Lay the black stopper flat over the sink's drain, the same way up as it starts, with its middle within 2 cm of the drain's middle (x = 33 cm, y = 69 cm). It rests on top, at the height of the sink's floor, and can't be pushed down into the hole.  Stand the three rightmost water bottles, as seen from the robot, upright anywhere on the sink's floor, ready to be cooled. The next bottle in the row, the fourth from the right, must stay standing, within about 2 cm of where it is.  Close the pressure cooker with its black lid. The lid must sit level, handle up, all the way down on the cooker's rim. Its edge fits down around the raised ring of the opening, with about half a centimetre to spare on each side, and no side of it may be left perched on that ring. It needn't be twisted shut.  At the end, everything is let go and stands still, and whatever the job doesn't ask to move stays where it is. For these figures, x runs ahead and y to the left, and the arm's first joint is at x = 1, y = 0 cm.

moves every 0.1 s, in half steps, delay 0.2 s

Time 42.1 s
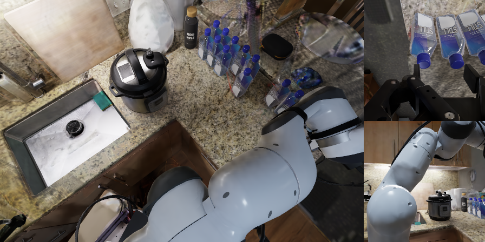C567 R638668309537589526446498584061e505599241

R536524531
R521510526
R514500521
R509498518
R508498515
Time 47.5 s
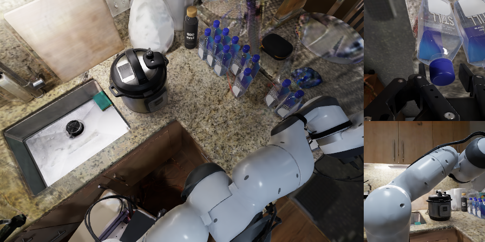C567 R653689317540588525448499585039e521623248

R496500499499500502468
R496500499499500502469
R496500499499500502469
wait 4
R497488497
R500474494
R489452482
R481428468
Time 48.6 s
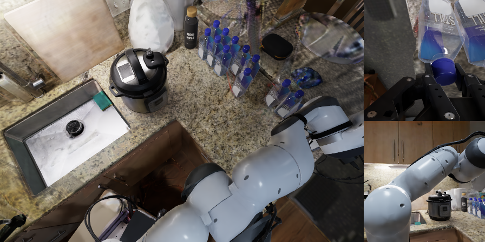C567 R653689316540589524448500586032e520622247

R450422441
R420422418
R374430397501494498490
R336438384501490498490
R295456388500478500490
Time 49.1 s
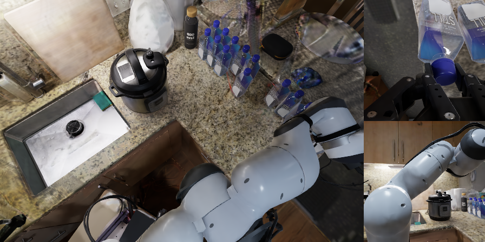C567 R650681307540589524450499587032e513610243

R254496383496470507490
R222550393491458514490
R203594404486450516490
R196612431484440516490
R204596459487434508490
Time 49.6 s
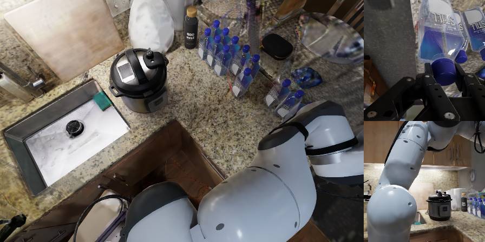C567 R627661299542585533439499579032e494587230

R227546485494430500490
R258488506503428491490
R278454515508428488490
R288444516509430486490
R291448515510430489490
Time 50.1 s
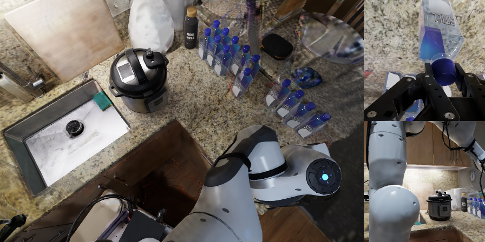C567 R578680295517591538414496550032e476576211

R289454514508430490490
R291456513508430490490
R294458512508430490490
R298458513509430491490
R300458513509430491490
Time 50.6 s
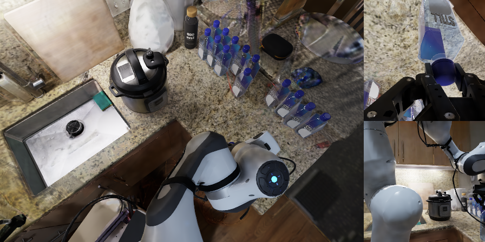C567 R534679300498590544400495506032e463575191

R303458515509432491490
R306458520509434491490
R308458525509436492490
R309460529511438493490e501514454
R311460536510442495490e504508474
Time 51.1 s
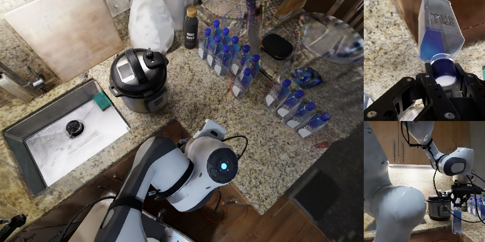C567 R499678303482590540405495469032e460577178

R311462543512444496490
R313462550511448497490
R313464556511450499490
R315464567511454499490
R317464580511456499490
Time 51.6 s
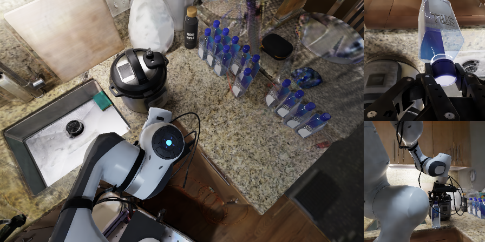C567 R457678308468590531424495435032e462577178

R317466595511460497490
R316468603511462497490
R314472611509464499490
R310474614508466501490
R307474617508470501490
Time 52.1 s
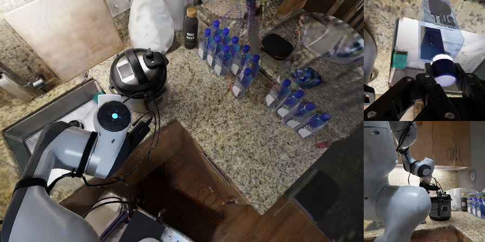C567 R421677316462590522443496418032e461575192

R304474620509472503490
R303476618509474503490
R306480615508474503490
R332506606508478503490
R354530597508480501490
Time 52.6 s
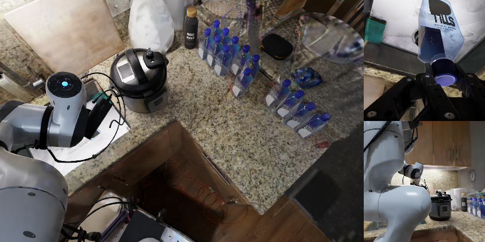C567 R390677328458589515459496409032e455575213

R397576582506486500490
R429610569508492501490
R458632556508494501490
R474640546510496501490
R480618540509496503490
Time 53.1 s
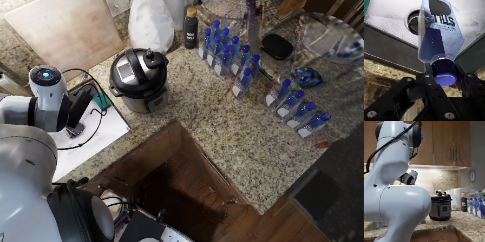C567 R369695337457590510468495405032e445584235

R480596535511498504490
R480562535511498506490
R478536535511498506490
R480514535511498506490
R482502536511498506490
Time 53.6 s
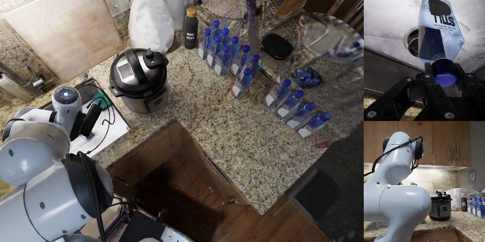C567 R369720337458590509469495405032e440593248

R482498534511498506490
R482498534510498508490
R483500532511498506490
R485500533511498506490
R485494531509498505490
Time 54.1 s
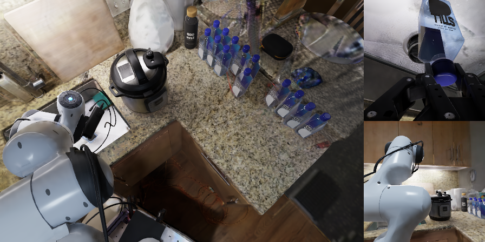C567 R368726338457590510469496405032e439596251

R488494530509498505490
R489494528509498505490
R489494528509498505490
R489494528508498503490
R489494526508498503490
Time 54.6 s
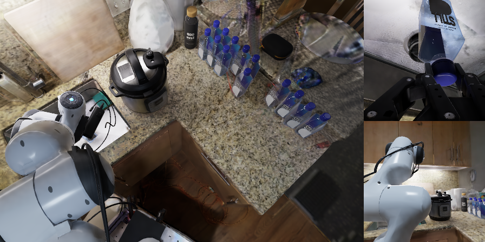C567 R368726338457589511469496405032e439597252

R490494524508498503490
R494494517506498502490
R497494509
R499494504
R500494500
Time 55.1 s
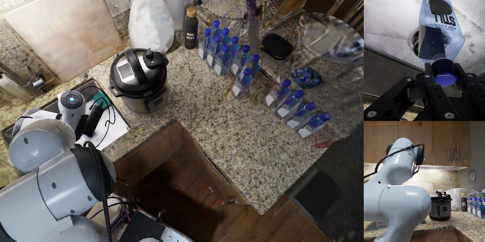C567 R366726341456589513470499405032e439598254

R501494498
R501494498
R501494498
R501494498500500500529
R501494498500500500529
R501494498500500500529
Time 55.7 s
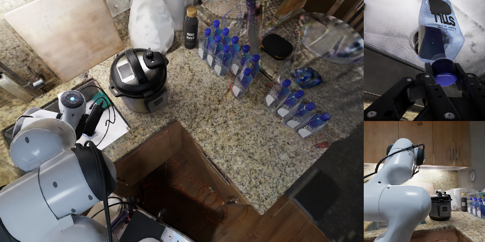C567 R366726342455589513470499405032e439598254

R503498492498500499520
R506506489496500499512
R506508487
R506510487
R506508487
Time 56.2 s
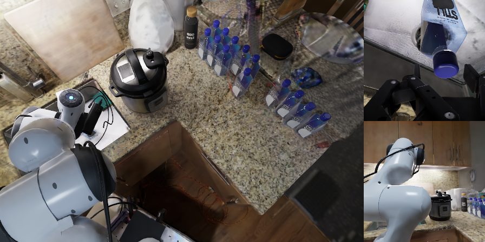C567 R365724343455588515470500405061e439598254

R506506489
R504504493
R503500497
hold
hold
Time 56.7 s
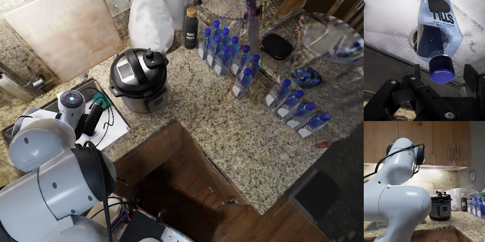C567 R366726342455588513470499405061e439598253

R509486499
R514474496
R538448487500504500500
R559428480500508500500
R599412463500516500500
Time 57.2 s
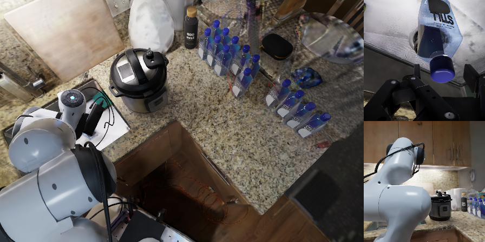C567 R368723342455588513470499405061e441595251

R629404448500524500500
R657410432501532498500
R674416421503536499500
R681424413503538497500
R681428411503540497500
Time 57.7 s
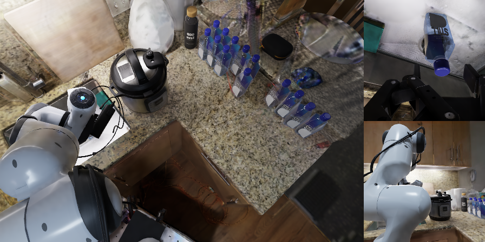C567 R386710338456588519456498410061e448585238

R680428414503540497500
R677428418503542499500
R677428424503542499500
R678428428504542499500
R679430437503544499500
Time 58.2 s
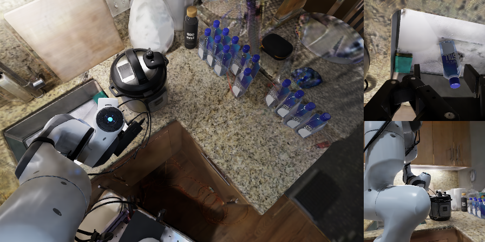C567 R424698324465588531431498427061e456575210

R681434444503544497500
R684436454503544497500
R685440463503544497500
R687444471503544497500
R688448480502544494500
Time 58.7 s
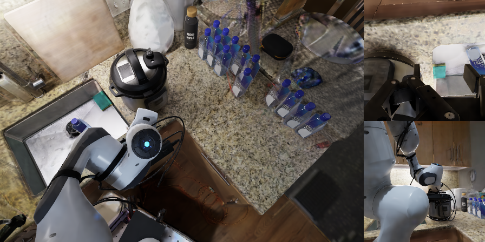C567 R459687314474588541413497451061e457575188

R690452492502546494500
R692456499500546494500
R694460512499546496500
R699460524499544496500
R703466536499544496500
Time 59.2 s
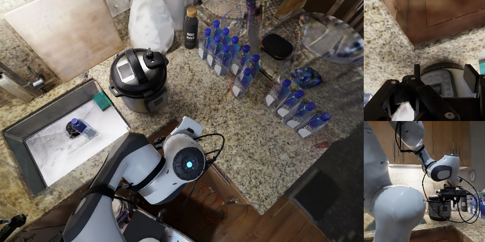C567 R495680309489587548402498480061e455576183

R709472544497546497500
R713478550495546496500
R719482552496546494500
R722484555496546494500
R725484554496546492500
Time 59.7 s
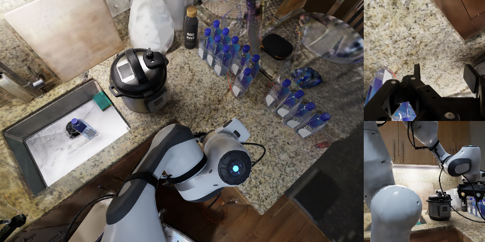C567 R529674310502587550401496511061e459575194

R726484554496548492500
R728486555496548492500
R728486557496548492500
R730488557496546492500
R730488557496546492500
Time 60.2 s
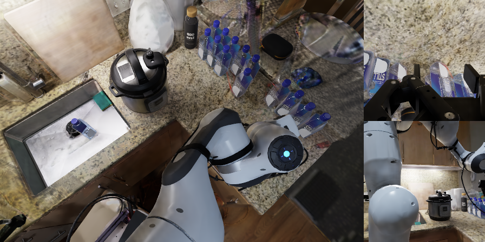C567 R565670314517587546409496541061e472576210

R730490555496546492500
R728494555496546494500
R726496554495544496500
R715506557495540496500
R704516557496536494500
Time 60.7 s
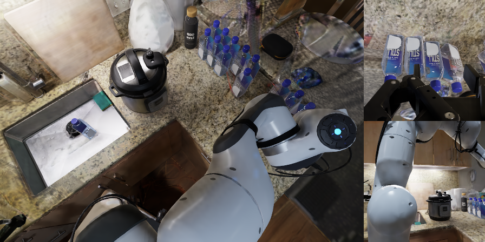C567 R603666318531587539426496567061e488583227

R672534559494528494500
R647550559494522494500
R608554557494512494500
R578552549494506494500
R552536540496502494500
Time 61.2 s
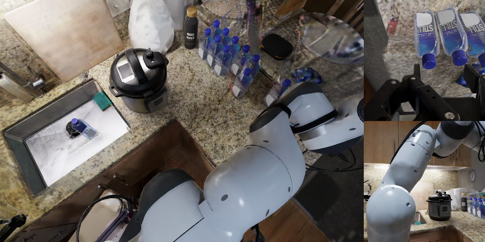C567 R630669323538587532441496581061e502597240

R534522530495500496500
R523512525495498496500
R516510520495498496500
R515510520495498496500
R513514517495498496500
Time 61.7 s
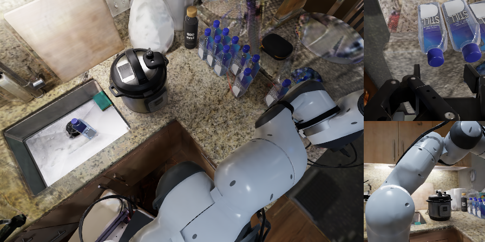C567 R634672325539587531442497582061e508604245

R514514515
R511512512
R506506508
R503498505
R500494500
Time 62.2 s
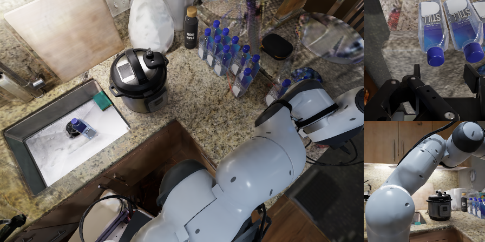C567 R636674328540587529442500581061e509606246

R497494497
R497496497
R495500496
R494500498
R494500498
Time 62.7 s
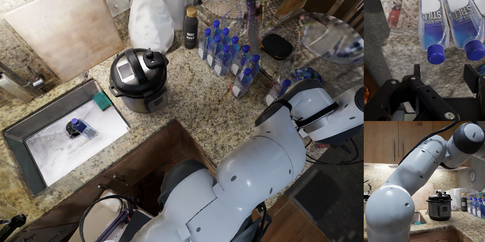C567 R637674328540587529442500581061e510607246

R494500498
R494500498
R494500498
R494500498
R494498498
R494498498
R495500496
R495500496
R497502497
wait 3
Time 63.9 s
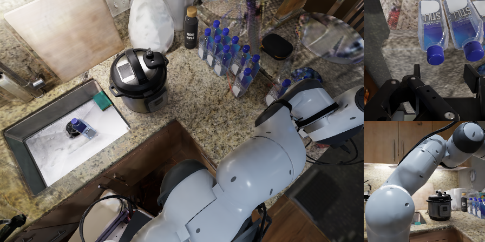C567 R636674328540587529442499581061e509607246

hold
R505510504501500498492
R510520508501500498492
R522542516501500498495
R535560522
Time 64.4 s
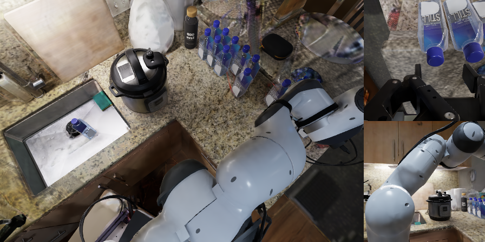C567 R636674328539587529442499581055e509607246

R546574528
R556576533
R556562535504500495500
R551546536504500493500
R544524533506500494500
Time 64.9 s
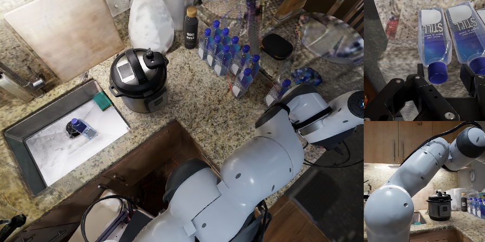C567 R638686328537589527442500581052e512612248

R534510530506500494500
R528502528506500494500
R523502525506500496500
R522502522506500496500
R520506521506500496500
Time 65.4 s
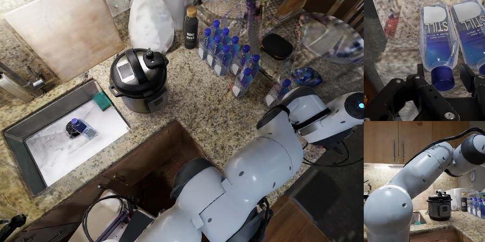C567 R640688330538588527441500581052e515617249

R519504519505500497500
R516498516
R513492513
R508490507
R503492503
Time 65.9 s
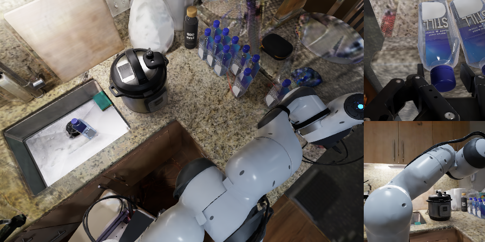C567 R643690332539587529442499581052e517620250

R498494499
R497498497
R496502494
R496502494
R496502494
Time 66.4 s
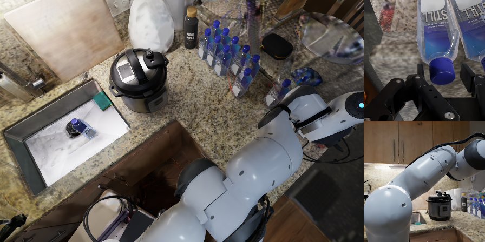C567 R644689333540587530441499581052e517621250

R496502494
R495502496
R495502496
R494502498
R494502498
R494502498
R494500498
R494500498
R494498498
R496498499
R496496499
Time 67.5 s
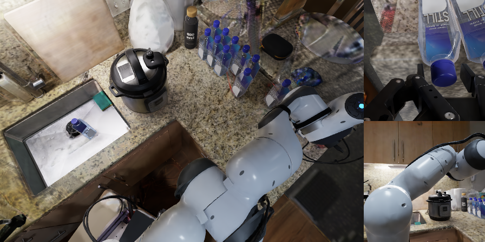C567 R643690333540587530441499581052e517621250

R496496499
R496496499
R496498499
hold
hold
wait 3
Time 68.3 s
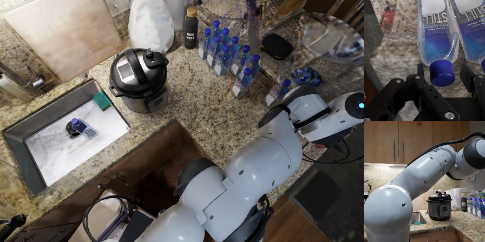C567 R643689332539587529441499581052e517621250

R502500501501500498460
R502500501501500498460
R502498501501500498460
R502498501501500498461
R502498501501500498469
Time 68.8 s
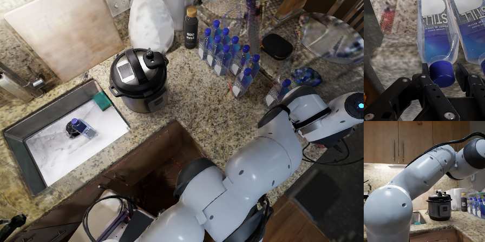C567 R643689332539587529441499581032e517620250

R502498501501500498469
R502498501501500498469
hold
hold
hold
hold
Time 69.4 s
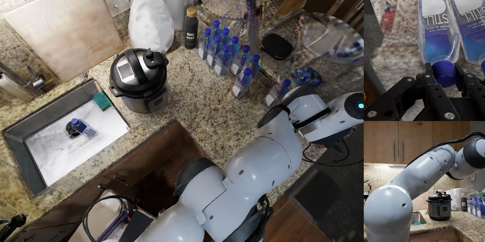C567 R643689332539587529441499581031e517620250

R504486499
R505472497
R497450484
R490428472
R460424442
R432428418
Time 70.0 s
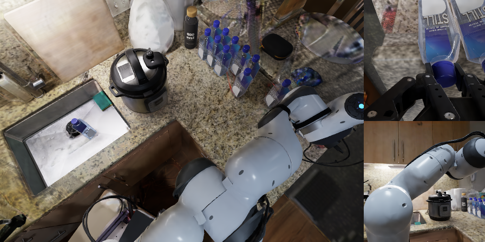C567 R643687331540587529441500581031e515616249

R392438393501498503490
R362448376501496503490
R327458379501488503490
R298478380500482506490
R269510396497472509490
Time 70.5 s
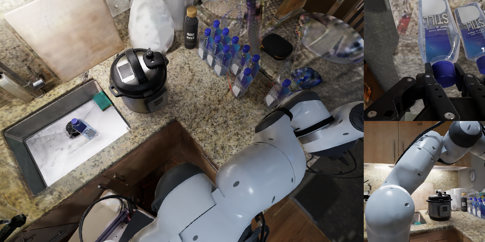C567 R634675318542585530441501580031e505600241

R256534410494464511490
R253536437495456509490
R268512469501452504490
R287476495505448497490
R301454508508448494490
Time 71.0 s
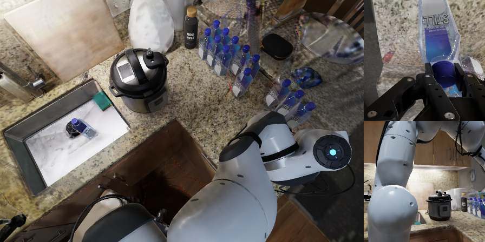C567 R592680303529589535424499565031e482580220

R309444510509448492490
R315444512511450493490
R317446511511450493490
R319446512510450495490
R318446513508448494490
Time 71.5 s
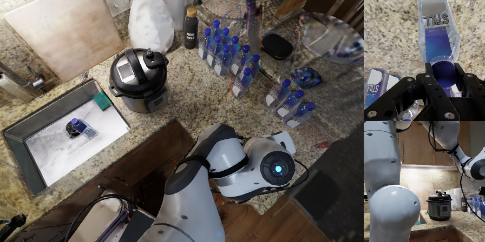C567 R556680303516589543408498538031e468574204

R318444513509448497490
R318442515509448499490
R320440516509450499490
R321440519509450499490
R320440522511450497490
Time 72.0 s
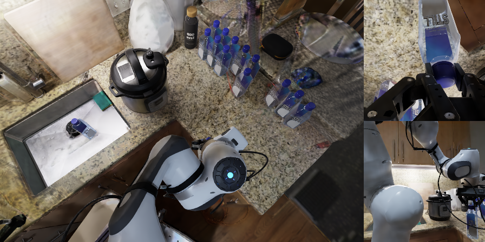C567 R515681304499589546400498501031e458576185

R321440525511450499490
R320440527511450499490e492522436
R320440529509448499490e499518453
R319440531508448501490
R318442534508448501490
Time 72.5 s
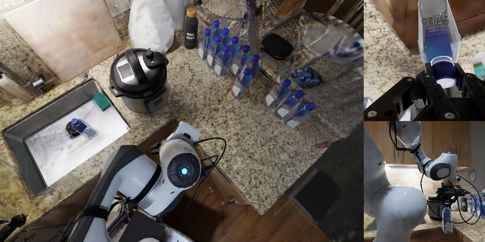C567 R479681304483588543405498467031e457579173

R317442538508448501490
R313444541508448503490
R310442546508448503490
R307442556505446504490
R302444563505446504490
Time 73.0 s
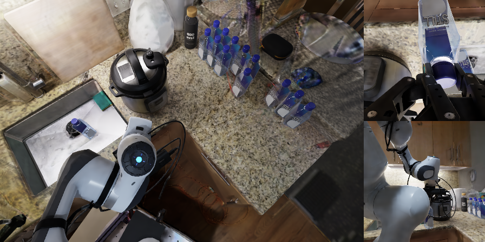C567 R447681304471588537420499440031e460580171

R298448570503446505490
R295452573503444505490
R290454574500444506490
R286456574500444506490
R288462575500446506490
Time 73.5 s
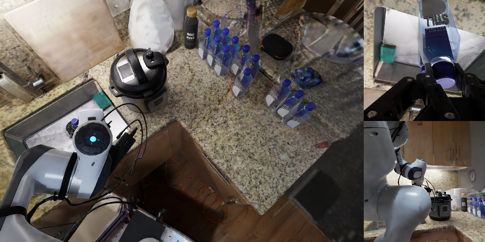C567 R413679305460588526446500416031e462576182

R290468574499448508490
R315496569499454508490
R339522565497462508490
R382568558497474508490
R415602554499482508490
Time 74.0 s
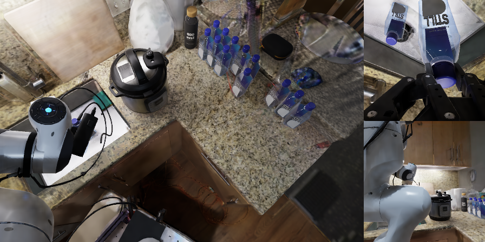C567 R380681309454588511477500403031e456574204

R442622553502492507490
R458628549502498507490
R463610547502500507490
R464592545504500508490
R461558546504502508490
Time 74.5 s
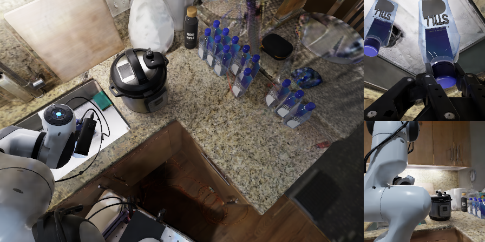C567 R372706309454589504487498401031e447579223

R456534549505502510490
R454512550505502510490
R454502550504502512490
R456498551504504512490
R458500549503504511490
